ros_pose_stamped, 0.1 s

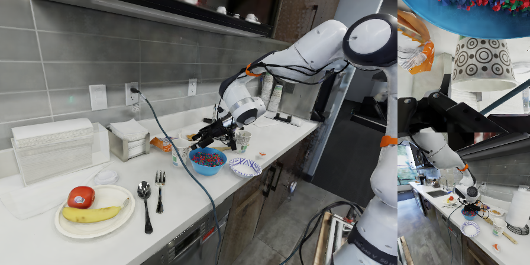R 671 -22 119, 63 45 -63, -59 81 -1, 88. Camera 189 635 535, 52 -75 -40, -79 -60 11
pose: {position: {x: 0.6714, y: -0.0222, z: 0.1187}, orientation: {x: -0.280, y: 0.859, z: 0.130, w: 0.409}}
gripper: {position: 0.0880}

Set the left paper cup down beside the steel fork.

pose: {position: {x: 0.6964, y: -0.0111, z: 0.0826}, orientation: {x: -0.279, y: 0.858, z: 0.132, w: 0.410}}
